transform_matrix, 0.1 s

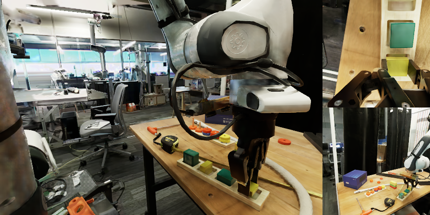R 382 -202 29, -1 0 -100, 100 -1 -1, 32. Camera 61 -307 261, 64 74 -21, 75 -66 -3
matrix: 0.012 1.000 -0.012 0.382 1.000 -0.012 0.004 -0.202 0.004 -0.012 -1.000 0.029; gripper: 0.032

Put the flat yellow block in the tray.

matrix: 0.006 1.000 -0.008 0.383 1.000 -0.006 0.002 -0.202 0.002 -0.008 -1.000 0.028; gripper: 0.000
